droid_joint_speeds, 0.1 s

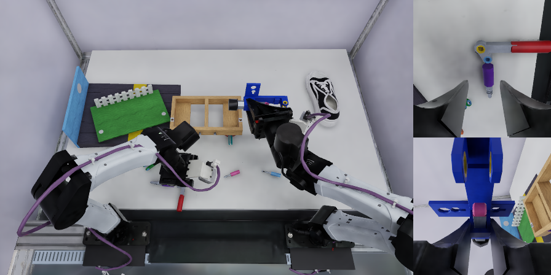R joints 45 58 32 19 33 97, 300 -94 267, 97 21 -10, -11 3 -99, 24. L joints -47 83 51 -50 11 51, 166 134 62, -3 -23 -97, -99 15 -1, 44. Camera -181 12 955, 48 2 -88, 1 -100 -2

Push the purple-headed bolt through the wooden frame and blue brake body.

[0.00, 0.00, 0.00, 0.00, 0.00, 0.00, 0.86, 0.00, -0.03, -0.03, 0.03, 0.02, -0.01, 0.49]
